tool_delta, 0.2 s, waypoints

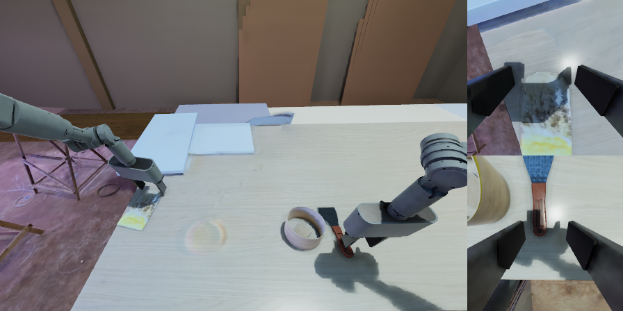R 340 517 277, -1 99 17, 100 0 2, 60. L -332 549 522, 6 96 27, 98 0 -22, 87. Base. Camera 578, -1 60 80, 100 2 0

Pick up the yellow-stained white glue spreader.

R500500500500500500501 L498502508499501500501 B500500500
